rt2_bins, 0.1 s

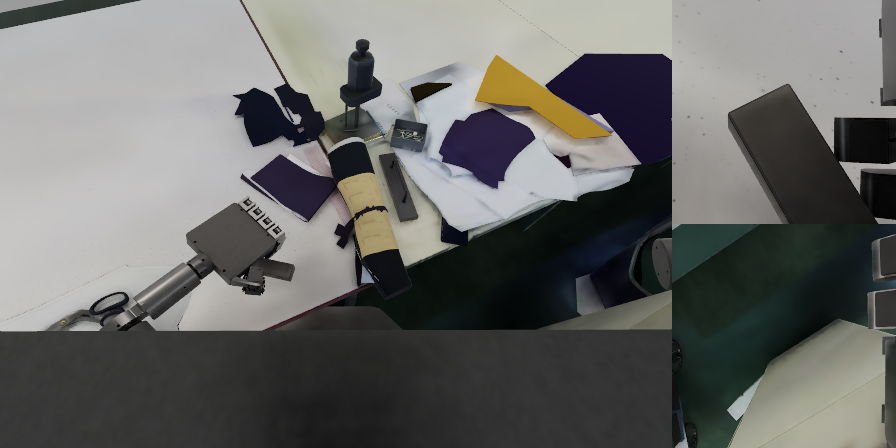R 380 -798 264, 8 40 -91, 81 51 30, 64, tips -107 -38 151, -135 -104 151, -114 -126 153, -51 -80 41, -35 -101 42. L 286 195 109, -3 23 -97, 100 2 -3, 29, tips -110 52 145, -120 100 138, -88 108 138, -47 84 40, -29 104 40. Base. Head 0 61. Camera 38 2 763, 48 1 -88, 0 -100 -1

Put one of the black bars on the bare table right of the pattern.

0 128 128 128 128 128 128 158 128 128 128 128 128 128 128 128 128 128 128 128 128 128 128 131 122 125 128 128 108 225 128 128 128 128 128 128 128 128 128 128 128 128 128 128 128 128 128 128 128 128
